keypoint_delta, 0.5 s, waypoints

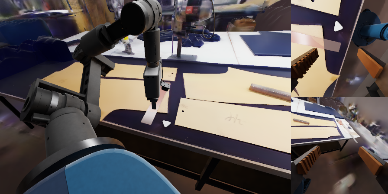R 519 92 -281, 73 44 52, 67 -29 -69, 68. L 10 331 380, 0 100 0, -15 0 -99, 67. Base. Head 54 42. Camera 486, -5 63 77, 100 8 0

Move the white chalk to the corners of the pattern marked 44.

done
